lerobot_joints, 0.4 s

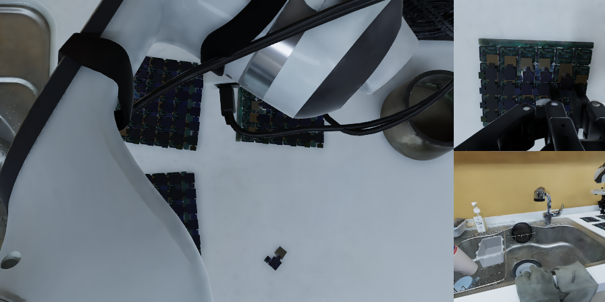R joints -16 57 -22 -54 20 109 58, 703 -357 37, 2 0 -100, 100 -5 2, 15. Camera 453 -208 699, 23 -13 -97, -3 -99 12
{"j1.pos": -15.8, "j2.pos": 57.3, "j3.pos": -21.8, "j4.pos": -53.7, "j5.pos": 19.7, "j6.pos": 109.4, "j7.pos": 57.9, "grip.pos": 17}

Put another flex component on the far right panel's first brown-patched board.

{"j1.pos": -16.2, "j2.pos": 59.7, "j3.pos": -22.0, "j4.pos": -49.5, "j5.pos": 19.5, "j6.pos": 106.9, "j7.pos": 60.0, "grip.pos": 2}
